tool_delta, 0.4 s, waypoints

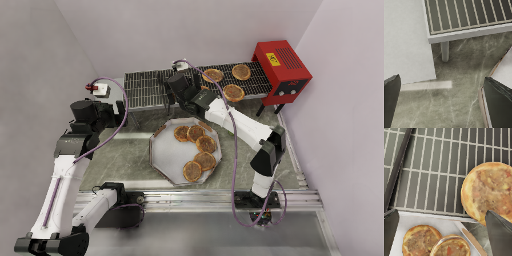R -30 561 521, -15 43 89, 97 -13 23, 85. L -300 568 406, 3 43 90, 100 -1 -3, 81. Camera 856, 1 86 51, 100 -1 0

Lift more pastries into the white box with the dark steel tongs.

R531455531495512512501 L499500499500500500499
